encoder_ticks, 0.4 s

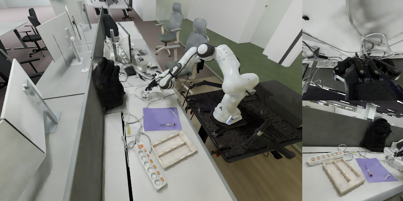R joints -81 61 36 -110 0 201 -45, 521 -533 72, 63 -32 -70, 46 89 0, 25. Camera 746 550 931, -18 -71 -68, -97 25 -1
1126,2738,2460,800,2049,4332,1533,25

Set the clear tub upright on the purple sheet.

1124,2753,2462,812,2041,4335,1529,25
